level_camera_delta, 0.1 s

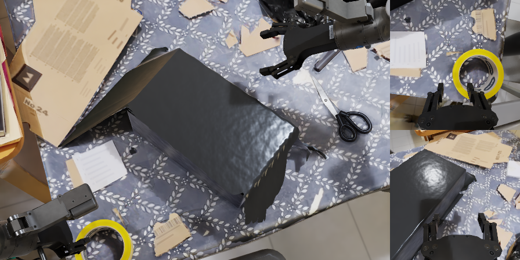R 136 803 430, -82 57 5, 7 1 100, 72. L -217 886 108, 38 90 20, 45 0 -89, 45. Camera 959, 0 95 32, 100 0 0

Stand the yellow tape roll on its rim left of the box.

R500500500500500500501 L504507501500500500501
